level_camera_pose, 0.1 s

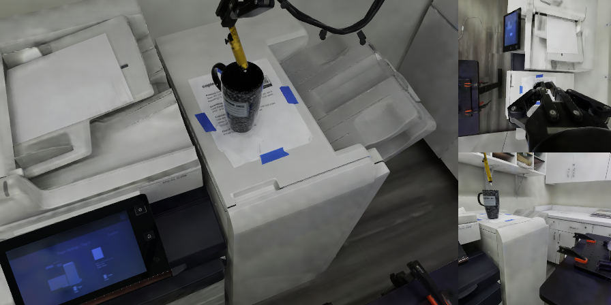R -3 429 521, -35 94 1, -39 -16 91, 19. Camera 785, 0 85 53, 100 0 0
R499607380465594501461484591019

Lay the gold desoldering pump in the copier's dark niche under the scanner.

R498608378466594501457483589000
